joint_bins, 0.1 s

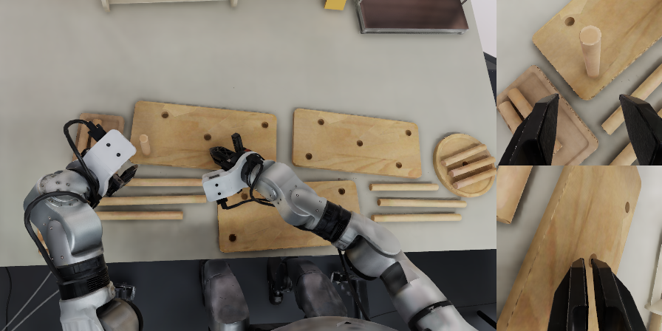R joints -69 7 58 39 -27 21 31, 355 163 39, 49 59 -64, 60 30 74, 4. L joints -23 68 8 21 -9 26 -72, 319 327 93, 57 -33 -76, -66 -73 -17, 45. Camera 146 204 704, 26 -15 -95, 0 -99 16

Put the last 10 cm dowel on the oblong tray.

128 129 128 129 128 129 128 13 124 127 127 133 127 126 126 143
